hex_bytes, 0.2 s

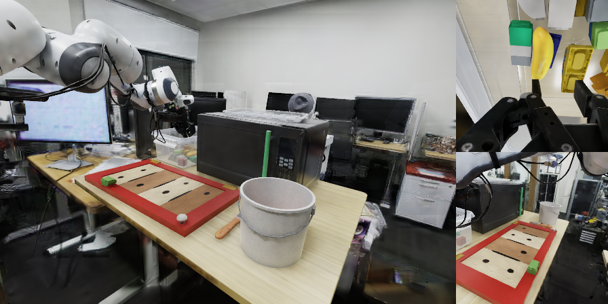R -176 245 1050, 31 92 25, -76 9 64, 41. Camera 354, 1 27 96, 100 -5 0

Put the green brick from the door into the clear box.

8847B75877F78277EE25A
